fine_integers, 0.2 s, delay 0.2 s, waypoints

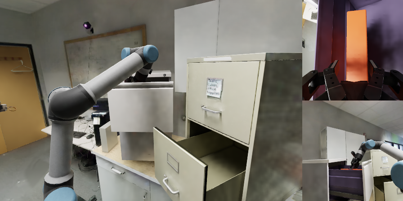R 579 58 579, 13 55 -82, 40 -79 -47, 58. Camera -200 -565 749, 82 52 -24, 53 -85 -4
57897,5810,57860,-25258,-4743,-3300,5784

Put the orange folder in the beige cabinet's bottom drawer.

57162,6735,55221,-27027,-5675,-4267,4650
